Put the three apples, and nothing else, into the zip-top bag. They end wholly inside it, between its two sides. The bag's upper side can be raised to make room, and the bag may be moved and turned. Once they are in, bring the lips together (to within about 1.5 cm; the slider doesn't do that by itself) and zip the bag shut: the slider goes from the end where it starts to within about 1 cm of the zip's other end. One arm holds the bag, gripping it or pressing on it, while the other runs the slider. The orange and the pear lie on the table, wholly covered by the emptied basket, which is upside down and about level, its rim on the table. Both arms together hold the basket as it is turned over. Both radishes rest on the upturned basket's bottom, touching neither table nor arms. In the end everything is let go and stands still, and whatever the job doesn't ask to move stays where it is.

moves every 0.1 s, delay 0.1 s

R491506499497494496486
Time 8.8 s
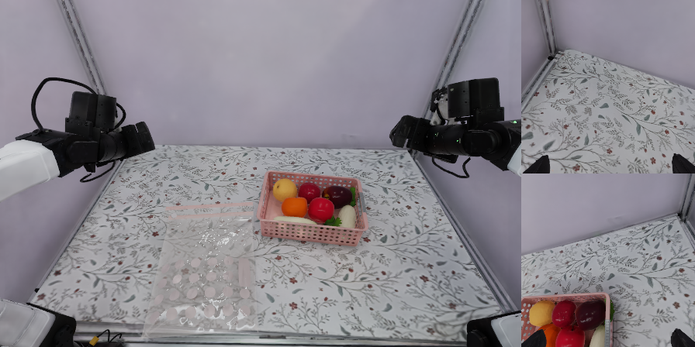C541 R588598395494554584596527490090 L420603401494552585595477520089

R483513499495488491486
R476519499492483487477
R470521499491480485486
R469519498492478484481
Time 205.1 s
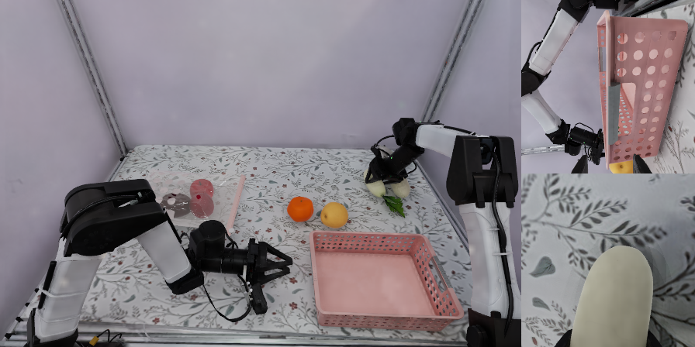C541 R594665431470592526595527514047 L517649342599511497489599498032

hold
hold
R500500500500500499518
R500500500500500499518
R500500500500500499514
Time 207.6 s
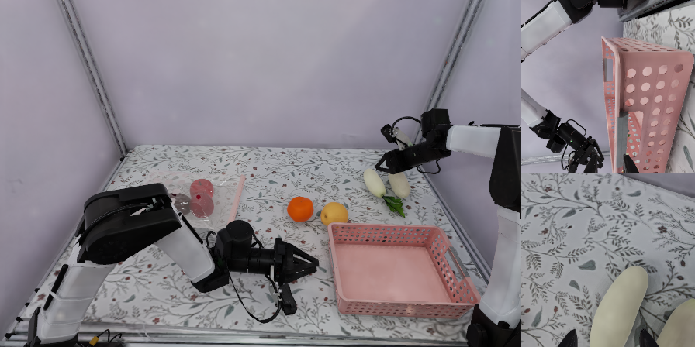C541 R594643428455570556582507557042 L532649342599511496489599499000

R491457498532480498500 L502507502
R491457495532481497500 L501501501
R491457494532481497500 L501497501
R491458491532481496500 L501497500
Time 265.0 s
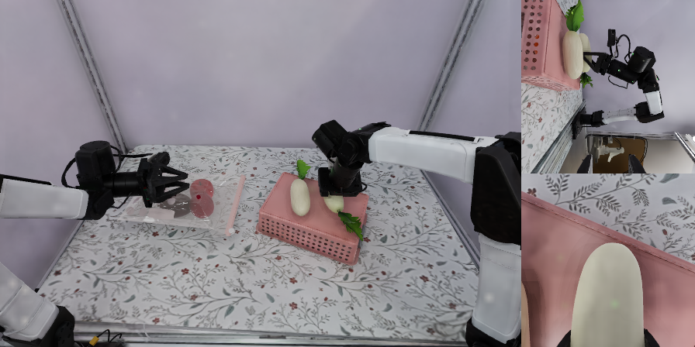C541 R549642394501592540600499499046 L458614377599506515505400503026

R501500499499500500518
R500500499499500500514
hold
hold
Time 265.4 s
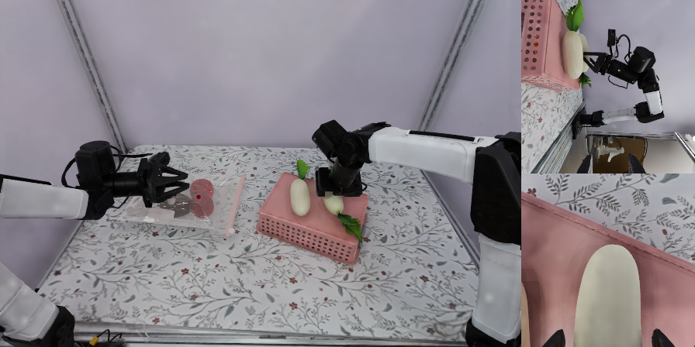C541 R549642394501592540600499499062 L458614377599506515505400503026

hold
R500480495504500503500
R500461491508500506500
R500442488512500508500
R499425485516499511500
R499438489513499509500
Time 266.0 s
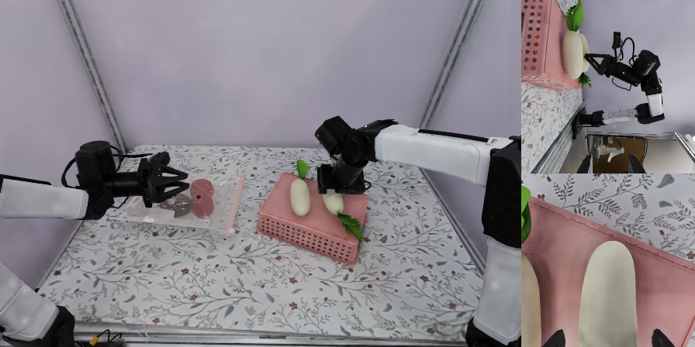C541 R549632392496589546600504499062 L458614377599506515505400503026

R501463492508500505500
R503488496
R502499497
R502499498
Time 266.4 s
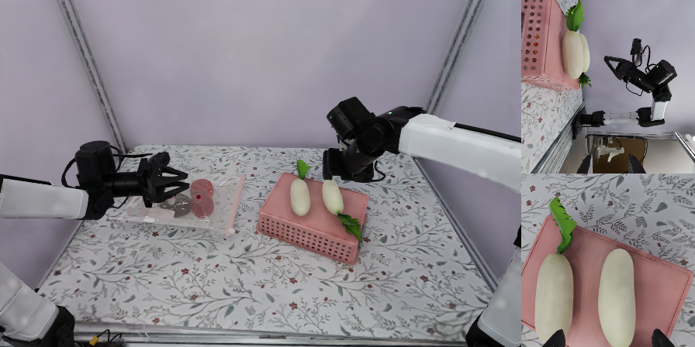C541 R549623390492585552600509500062 L458614377599506515505400503026

R502499498
R501499499
R501499499
R501499499
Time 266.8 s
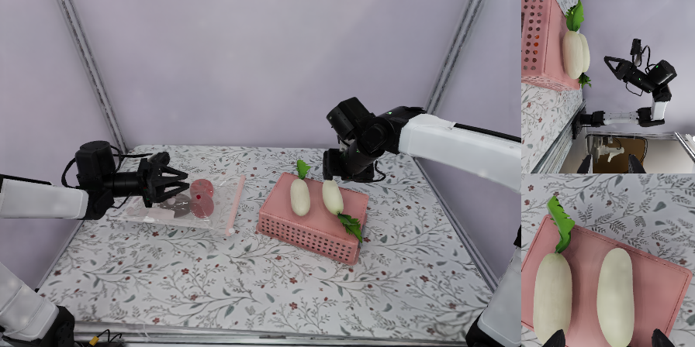C541 R549623390493585552600509500062 L458614377599506515505400503026

hold
R501498499
R500497499
R500497500
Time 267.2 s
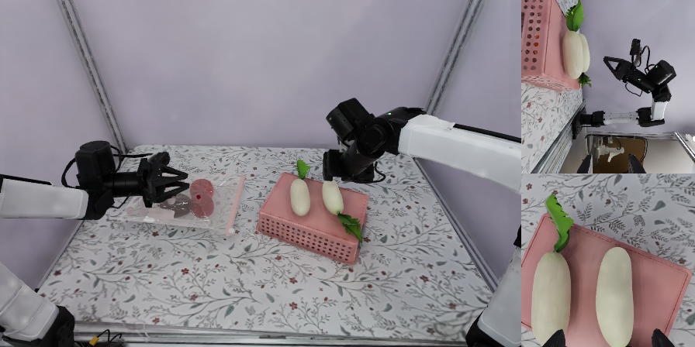C541 R549623390493585552600509500062 L458614377599506515505400503026

R500497500
R500497500
R500497500
R500497500
R500497500
R500498500
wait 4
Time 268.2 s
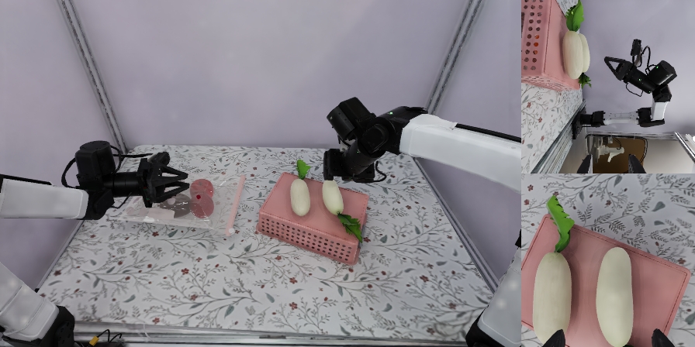C541 R549623390493585552600509500062 L458614377599506515505400503026

hold
hold
hold
hold
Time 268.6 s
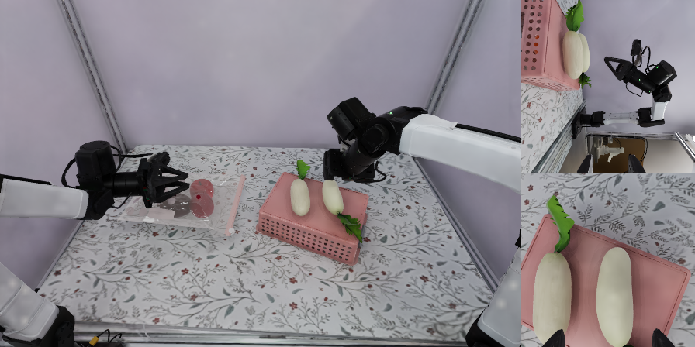C541 R549623390493585552600509500062 L458614377599506515505400503026

hold
hold
hold
hold
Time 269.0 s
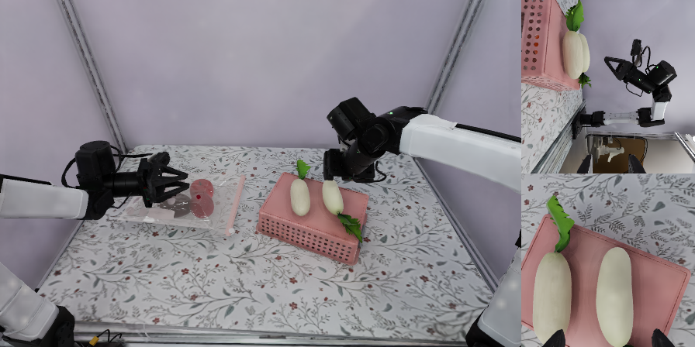C541 R549623390493585552600509500062 L458614377599506515505400503026

hold
hold
hold
hold
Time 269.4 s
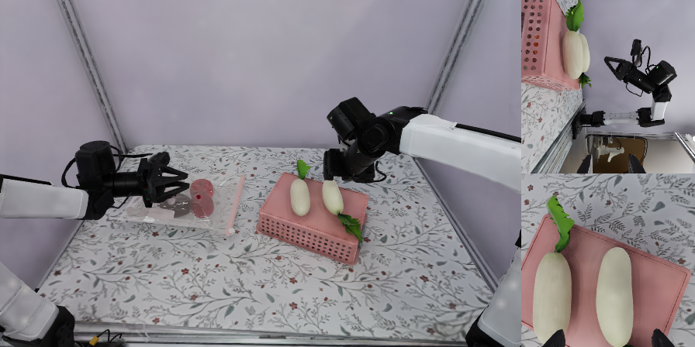C541 R549623390493585552600509500062 L458614377599506515505400503026

done
